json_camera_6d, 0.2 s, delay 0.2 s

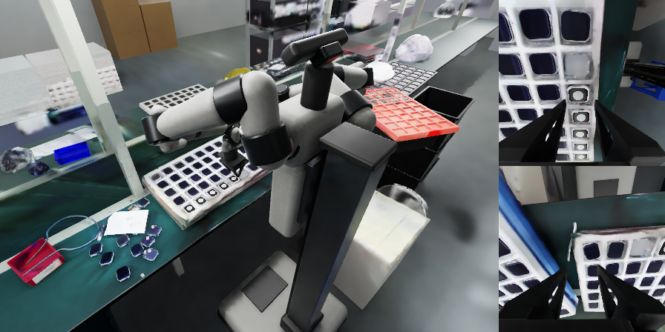R 79 -83 1140, 0 76 65, -77 41 -49, 49. L -61 24 1053, 9 70 71, 68 47 -56, 46. Camera 791, 0 -77 -64
{"right": {"position": [0.079, -0.083, 1.140], "rotation": [0.638, 0.498, -0.587, -0.770, 0.414, -0.485], "gripper": 0.049}, "left": {"position": [-0.061, 0.024, 1.053], "rotation": [0.729, -0.531, 0.432, 0.678, 0.473, -0.562], "gripper": 0.046}}

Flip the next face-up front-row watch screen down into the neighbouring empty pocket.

{"right": {"position": [0.049, -0.066, 1.121], "rotation": [0.635, 0.500, -0.589, -0.773, 0.413, -0.482], "gripper": 0.041}, "left": {"position": [-0.098, 0.011, 1.017], "rotation": [0.675, -0.689, 0.265, 0.689, 0.460, -0.560], "gripper": 0.068}}
